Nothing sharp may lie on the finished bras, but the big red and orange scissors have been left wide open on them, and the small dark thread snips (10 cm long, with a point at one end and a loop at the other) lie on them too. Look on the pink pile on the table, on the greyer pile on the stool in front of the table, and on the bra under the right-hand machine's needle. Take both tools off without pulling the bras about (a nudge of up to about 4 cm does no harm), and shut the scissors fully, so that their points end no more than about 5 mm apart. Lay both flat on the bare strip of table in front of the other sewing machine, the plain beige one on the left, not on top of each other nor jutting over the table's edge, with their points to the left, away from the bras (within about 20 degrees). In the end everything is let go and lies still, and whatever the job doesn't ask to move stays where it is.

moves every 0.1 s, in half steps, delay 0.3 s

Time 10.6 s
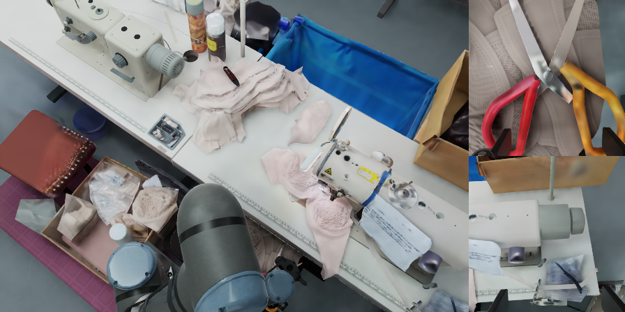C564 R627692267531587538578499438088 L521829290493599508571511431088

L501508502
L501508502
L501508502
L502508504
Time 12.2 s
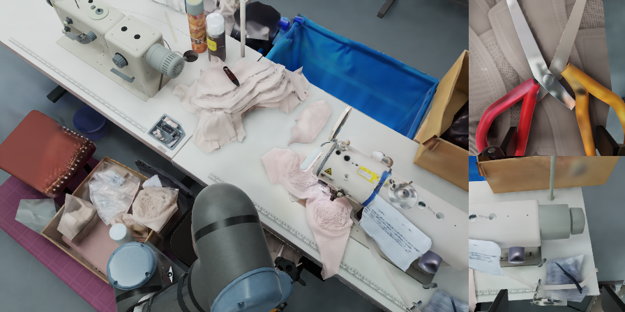C564 R627692267531587538578499438088 L522832291494599509571511431070

L498500501501500502460
L500500500500500500460
L501500502500500500470
L503500501500500500470
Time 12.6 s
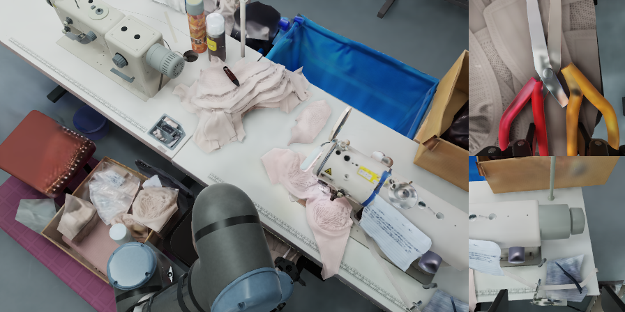C564 R627692267531587538578499438088 L521832291493599509571511431036

L503500501500500500470
hold
hold
hold
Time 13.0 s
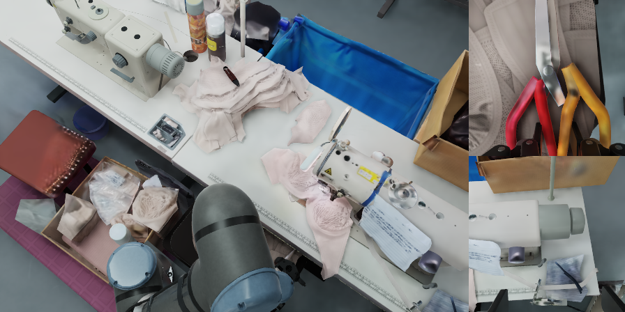C564 R627692267531587538578499438088 L521832291493599509571511431030

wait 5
L485466481
L470434462500496500490
L451400435501482497490
L436376416503470496490
L438352424503458496490
L443334437504448495490
L457368459503458496490
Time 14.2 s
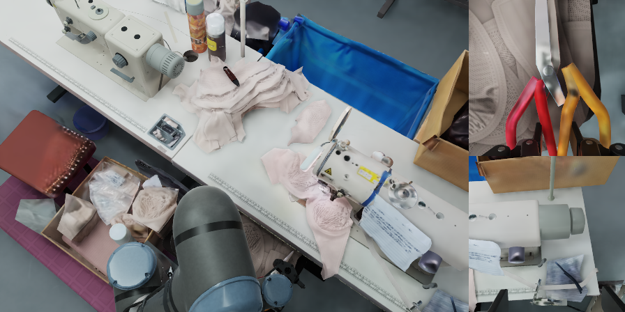C564 R627692267531587538578499438088 L519826287493599509573511432030

L469362489503456496490
L480354513503454496490
L494344547503448494490
L501334572503444494490
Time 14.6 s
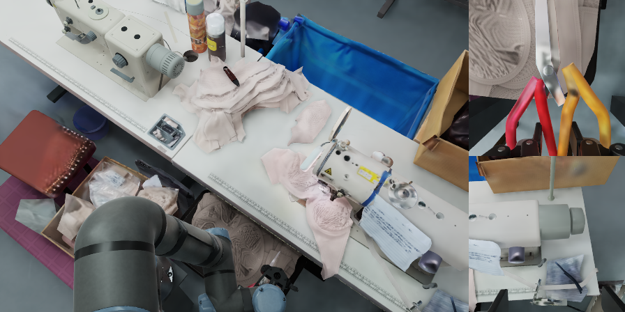C564 R627692267531587538578499438088 L512808279493599509584511447030

L502372563504456495490
L506378583504456495490
L511382599504454495490
L511410583503464496490
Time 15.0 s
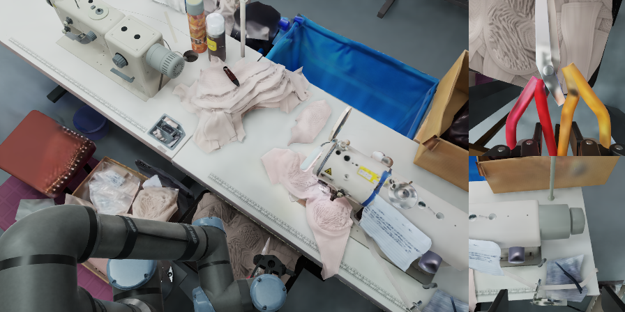C564 R627692267531587538578499438088 L511791284493599509593510465030

L508436561501474497490
L504462537501484497490
L502480520500492500490
L500490509
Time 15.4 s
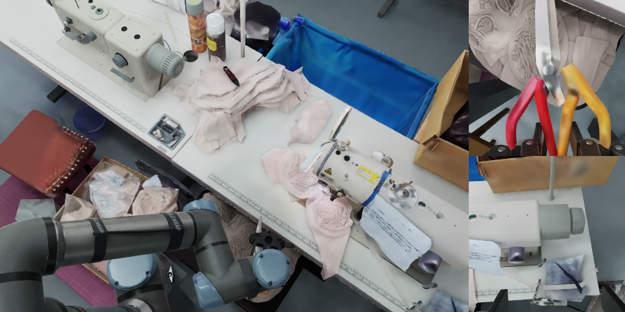C564 R627692267531587538578499438088 L512777294493599509598509482030

L500494504
hold
hold
hold
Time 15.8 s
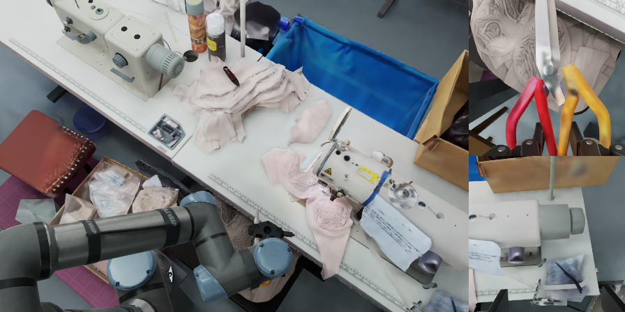C564 R627692267531587538578499438088 L513774297493599509599508487030

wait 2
L501502502
L506502515499496498490
L510502535499492498490
L516500562497488499490
L518500592496482497490
L521498623496476497490
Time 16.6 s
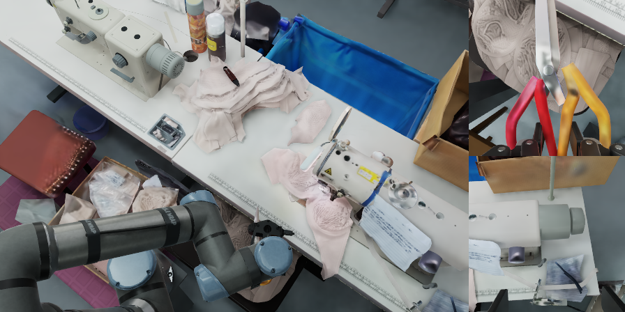C564 R627692267531587538578499438088 L513773298493599509599508488030

L517498652495472496490
L507498681494466497490
L492498707493462495490
L472500729494460494490
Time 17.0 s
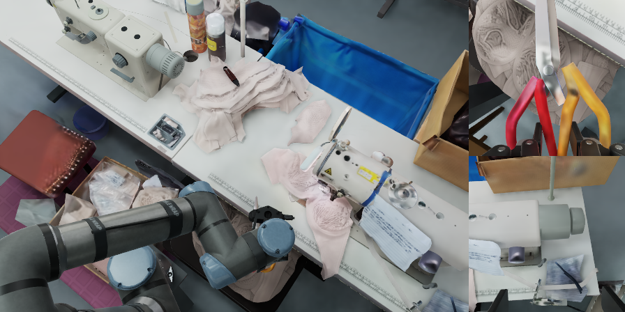C564 R627692267531587538578499438088 L515773307493600507600507495030

L448502749493456492490
L451502695496466493490
L429502705496464493490
L402504713498462492490
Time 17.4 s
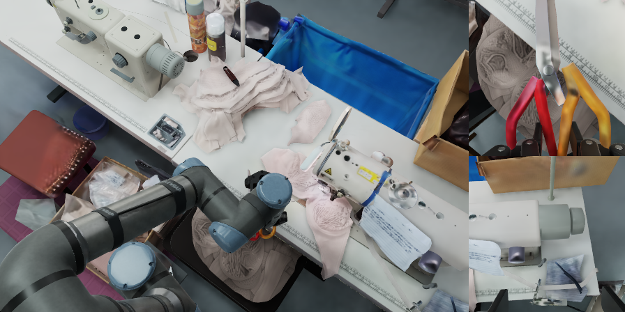C564 R627692267531587538578499438088 L515773331494600503599505510030

L366506735498458492490
L384506688499466494490
L353508691499462494490
L323508689501460493490
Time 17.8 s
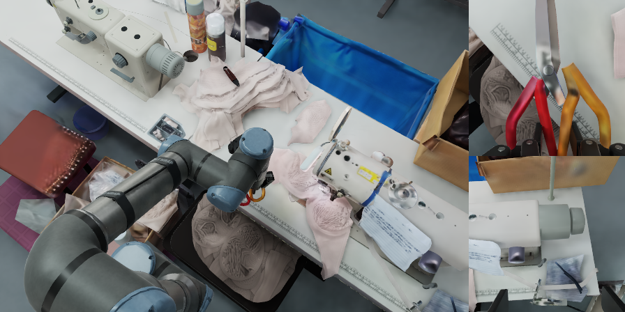C564 R627692267531587538578499438088 L507773356497600501597503525030

L353508648501468493490
L319508653502466492490
L289510649502464492490
L326510615502470495490
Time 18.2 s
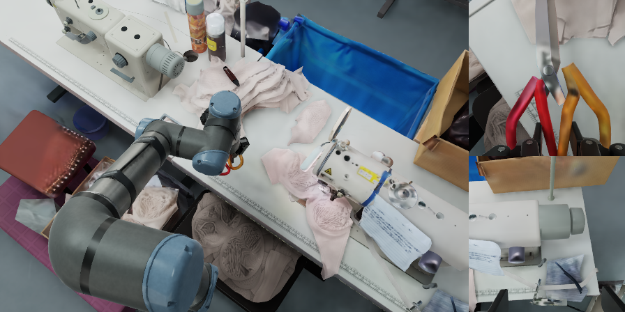C564 R627692267531587538578499438088 L490774380500600500591500541030

L295512613503468494490
L273514603503466494490
L244514594506464494490
L294512569504470495490
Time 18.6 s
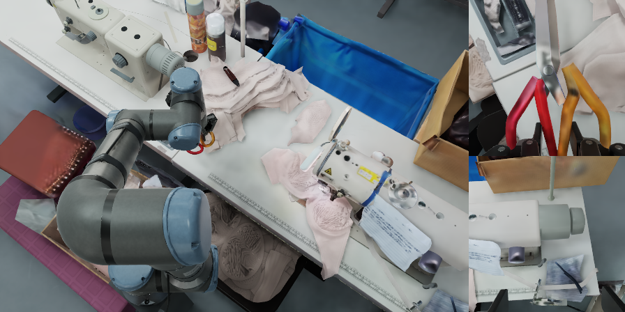C564 R627692267531587538578499438088 L469775398503600501585497553030

L285512553504470495490
L286514537505472497490
L280514526505472497490
L283514515505472497490
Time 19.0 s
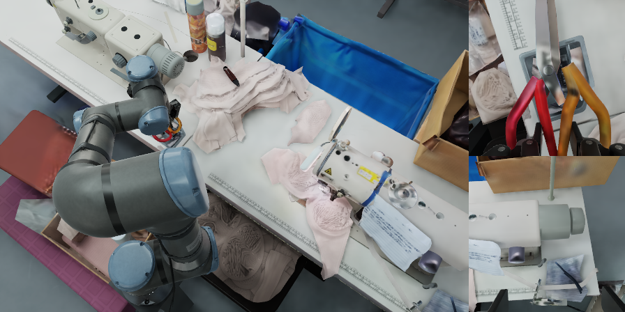C564 R627692267531587538578499438088 L442777409505600503576494564030

L305512506505476497490
L339510497504480498490
L381508494504486498490
L424506494502490499490
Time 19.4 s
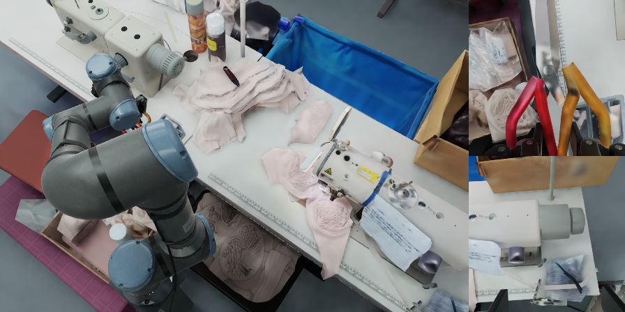C564 R627692267531587538578499438088 L417778413506600506568492573030

L455504497502494499490
L477502499
L488502500
L494502501
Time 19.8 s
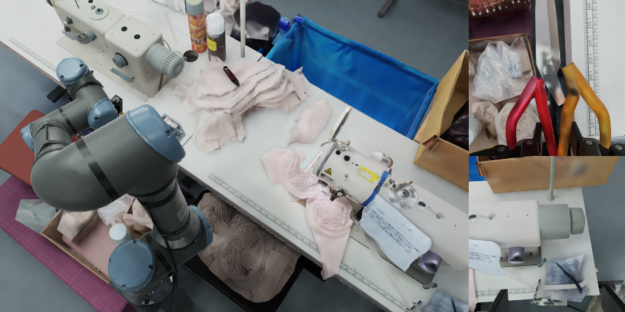C564 R627692267531587538578499438088 L401779413506600508563490577030

hold
hold
hold
L495500512
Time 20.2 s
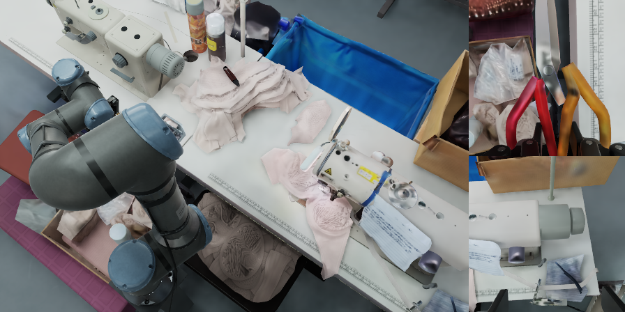C564 R627692267531587538578499438088 L399779412506599508562490578030

L477500542
L454504587
L428512635
L408524678
L397542708
L396558718
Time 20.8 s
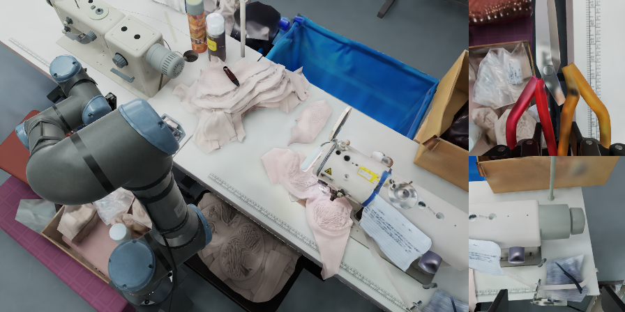C564 R627692267531587538578499438088 L396779417506599508562490578030

L405570711
L420572684
L443562642
L464544593
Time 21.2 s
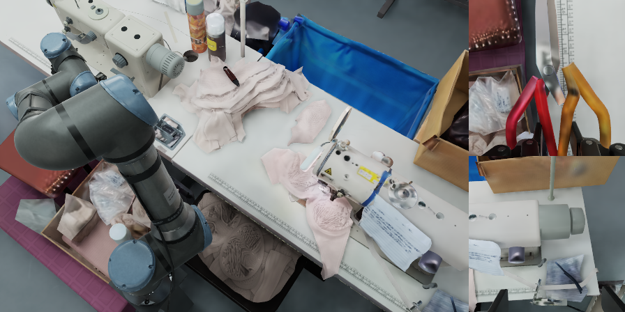C564 R627692267531587538578499438088 L384783440506599508562490578030

L481528553
L492514527
L498506513
L500504504
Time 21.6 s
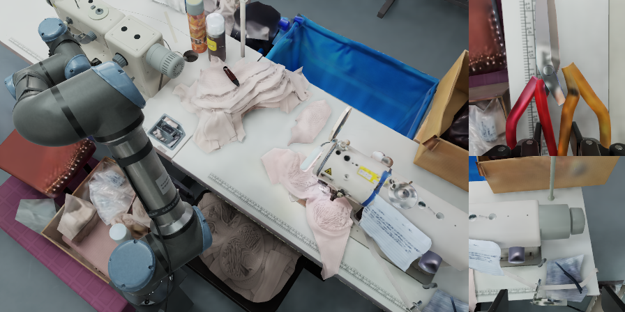C564 R627692267531587538578499438088 L376791459506599509562490578030

hold
hold
hold
hold
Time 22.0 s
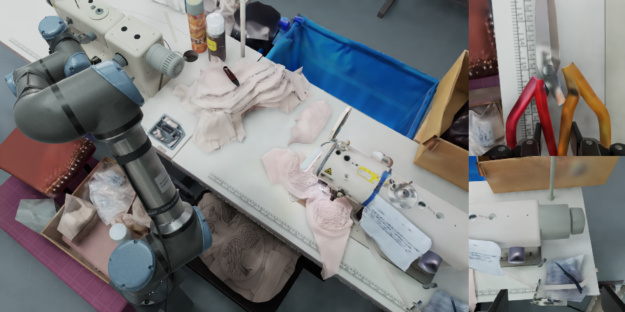C564 R627692267531587538578499438088 L375792462506599508562490578030

hold
L502500499
L502502499
L503502501
L502504504
L502504504
L502506504
L502508504
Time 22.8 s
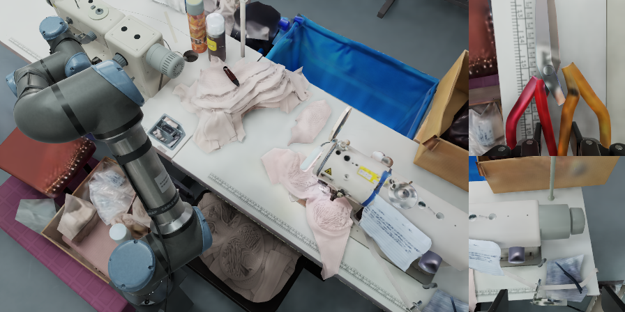C564 R627692267531587538578499438088 L375793461506599508562490578030

L502510504
L502510504
L502510504
L502510504
L502510504498500501490
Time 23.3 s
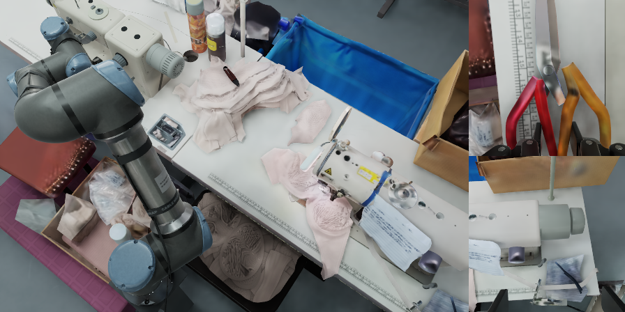C564 R627692267531587538578499438088 L375793462506599508562490578030

L501510502
L501510502
L500508504
L500508504
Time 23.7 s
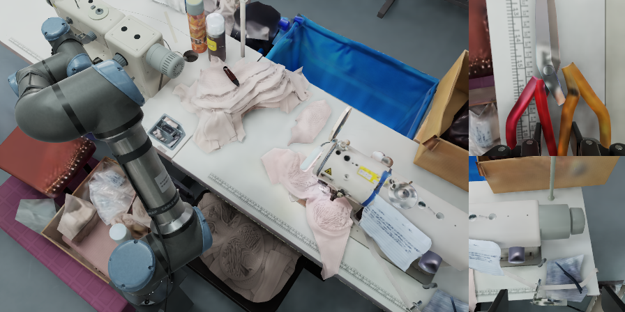C564 R627692267531587538578499438088 L376794462506600508562490578030

L500508504
L500506504
L500506504501500502516
L500504504501500502516
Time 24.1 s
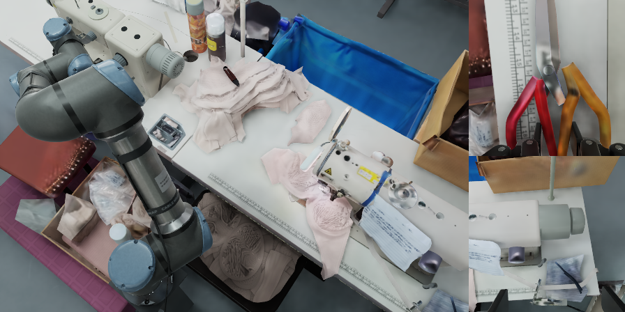C564 R627692267531587538578499438088 L376795462506600507562491578030

L499502503501500502516
L499504503500500500516
L500504500500500500516
L500502500
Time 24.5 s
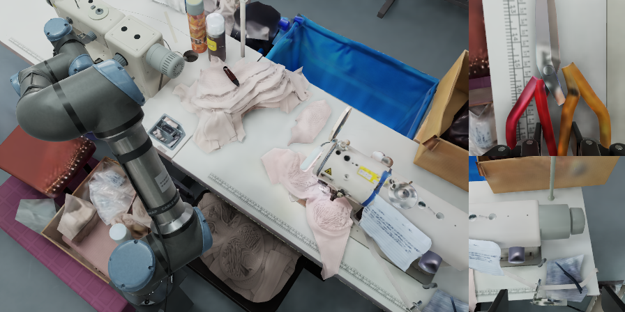C564 R627692267531587538578499438088 L376796462505600507562491578030

hold
hold
hold
hold
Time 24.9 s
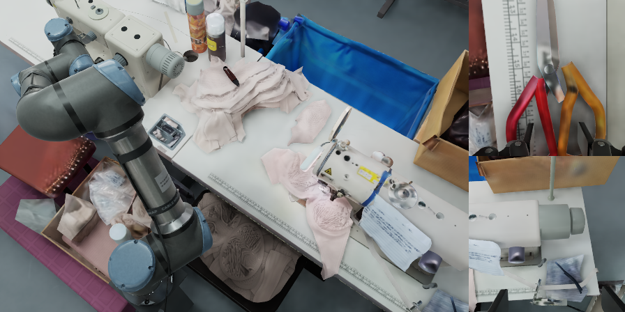C564 R627692267531587538578499438088 L376796462505600507562491578046

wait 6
L504466495500494500500
L506432490497490499500
L514410483497474499500
L518398479496460497500
L527400474494448497500
L532402471494442497500
L536406467494438497500
L540410465492436498500
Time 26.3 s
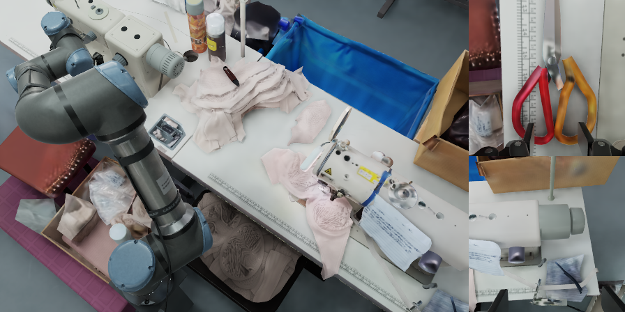C564 R627692267531587538578499438088 L378787461505600507555491583046

L545414462492434498500
L549416460492434498500
L551420459492434498500
L552420458492434498500
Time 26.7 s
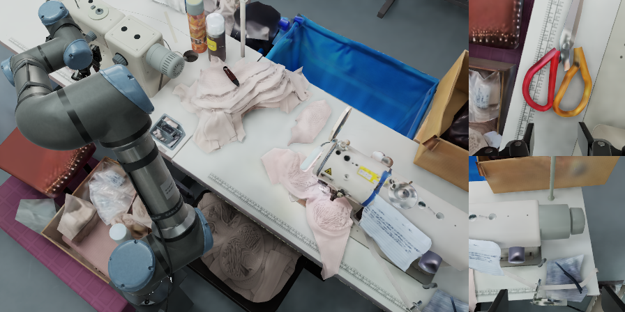C564 R627692267531587538578499438088 L382776457505600505532493595046

L554422457492434498500
L556424456492434498500
L558426455493434499500
L559426454493434499500
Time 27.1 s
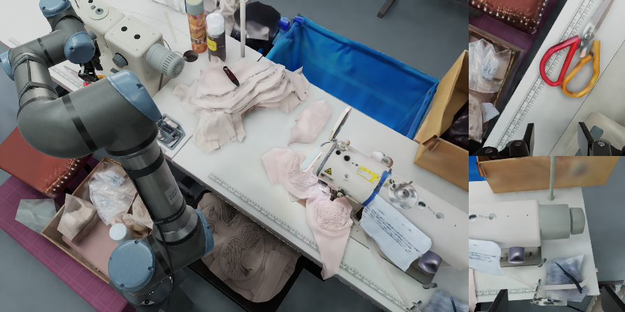C564 R627692267531587538578499438088 L387766453505600503505496600046

L561428453493434499500
L561430453493434499500
L561430453493434499500
L563432452493434499500
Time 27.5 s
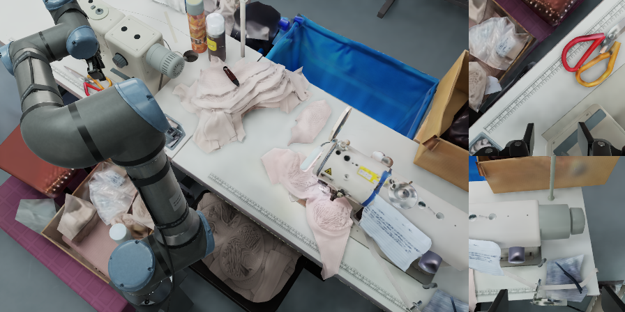C564 R627692267531587538578499438088 L394757448505600502477499597046

L563432452491434500500
L565434451491434500500
L565434451491434500500
L565434451492434502500
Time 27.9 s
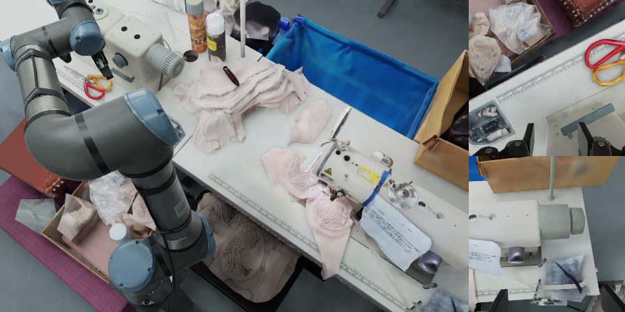C564 R627692267531587538578499438088 L401748442505600500452502587046

L565434451492434502500
L566436450492434502500
L567436452492434502500
L567438452492434502500
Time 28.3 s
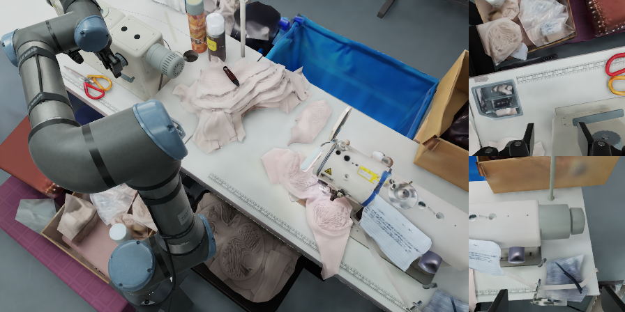C564 R627692267531587538578499438088 L409740437506600498430505571046

L567438452492434502500
L567436452493434504500
L567436452493434504500
L567436452493434504500
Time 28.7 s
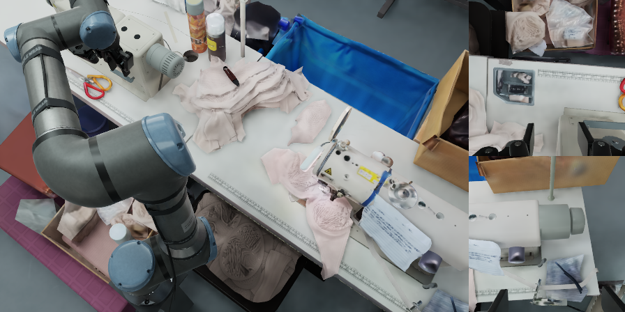C564 R627692267531587538578499438088 L417733431506600496413507549046

L568438449493434504500
L568438449493434504500
L568438449493434504500
L569438451491434505500
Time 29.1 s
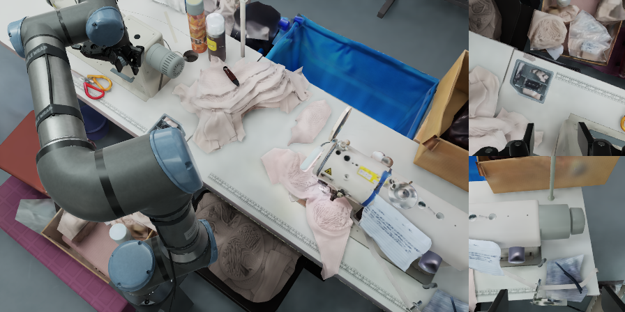C564 R627692267531587538578499438088 L425725425506600495403507523046

L569440451492434507500
L569440451492434507500
L552454462494450506500
L536468474497466504500
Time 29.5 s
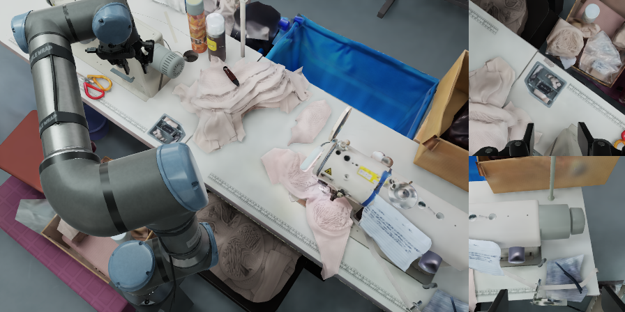C564 R627692267531587538578499438088 L434718420506600493400506495046

L519482485498482501500
L510490493500492500500
L504494495
L504496498
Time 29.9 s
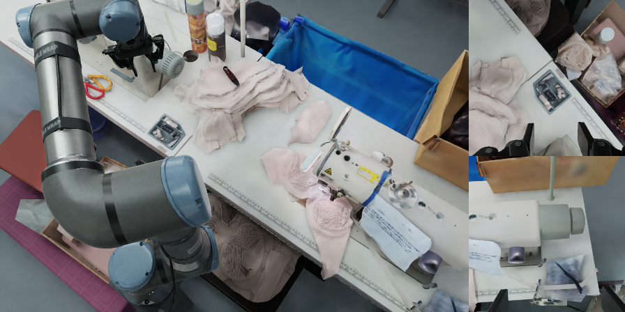C564 R627692267531587538578499438088 L440712415505599491404503473046

hold
hold
hold
hold
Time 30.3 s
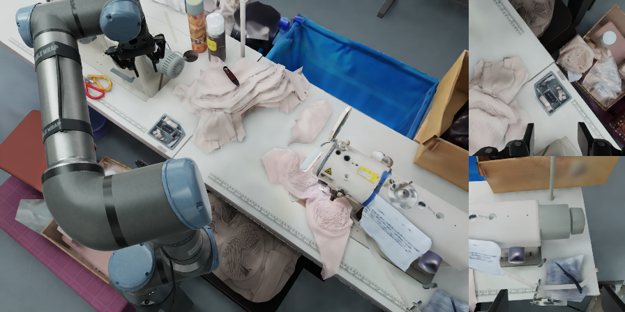C564 R627692267531587538578499438088 L441712414506599491404503471046

hold
L506508515498498501500
L528530551498494501500
L564566602498490501500
L611610654499484503500
L666658692499478503500
L645636658499482503500
L681666661496480502500
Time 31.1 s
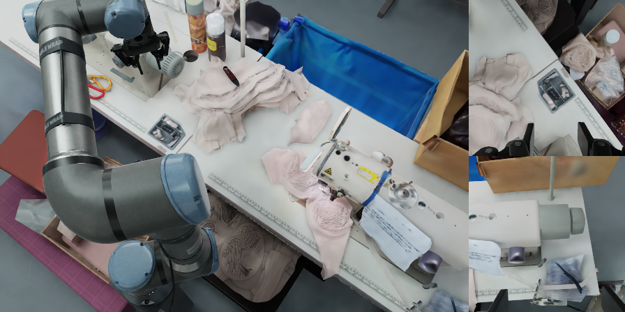C564 R627692267531587538578499438088 L444714419506599491405503469046

L639628613498484501500
L672656616496482502500
L694676606496482502500
L660644581498484501500
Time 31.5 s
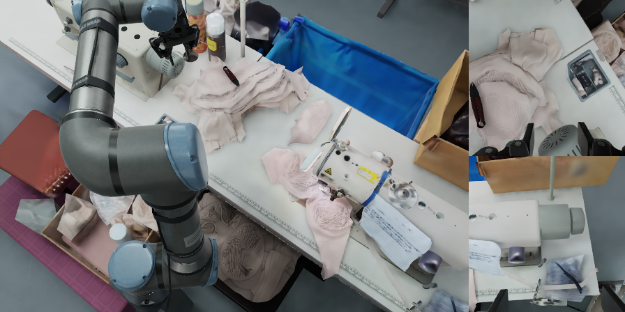C564 R627692267531587538578499438088 L462731440505599491408501461046

L661646570498486501500
L629618548498488501500
L592586532498492501500
L558556519
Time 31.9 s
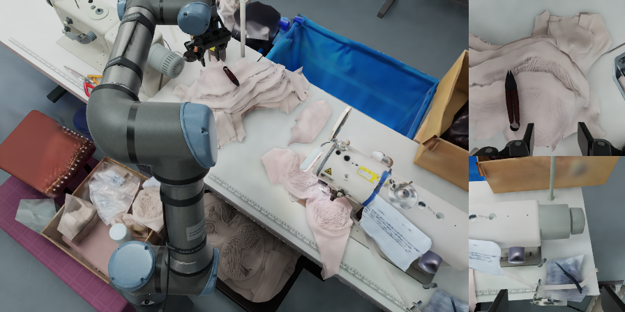C564 R627692267531587538578499438088 L483749453505599491411500455046

L533532510
L516518505
L508510502
L503506501
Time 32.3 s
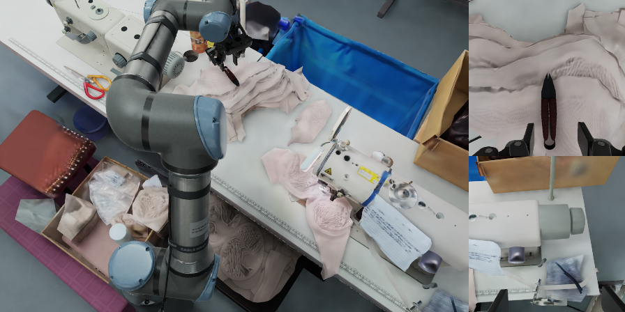C564 R627692267531587538578499438088 L495760457505599490412500452046

hold
hold
hold
hold
